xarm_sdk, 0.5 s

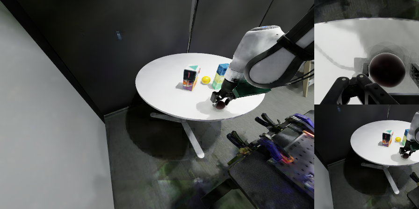R 430 57 31, 0 1 -100, 28 96 2, 68. Camera 222 510 455, 65 -25 -71, -43 -90 -8
arm.set_servo_cartesian([429.6, 57.0, 30.7, 179.1, -0.1, 163.5])
arm.set_gripper_position(651)

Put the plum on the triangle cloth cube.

arm.set_servo_cartesian([430.6, 54.4, 25.7, 180.1, -0.2, 163.9])
arm.set_gripper_position(132)
